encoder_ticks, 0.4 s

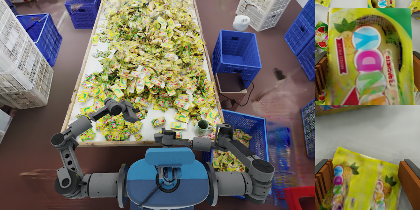R joints -34 105 -62 18 75 82, 409 -10 19, 62 5 -78, 9 -100 1, 48. L joints -1 59 -83 -101 62 22, 475 164 162, 17 -47 -87, -94 -34 0, 55. Camera -123 40 1238, 54 -1 -84, -1 -100 0
1658,3245,1344,2251,2902,2982,48,2042,2714,1109,899,2753,2296,55

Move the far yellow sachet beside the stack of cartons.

1658,3245,1344,2252,2902,2981,63,2042,2714,1109,899,2753,2296,53
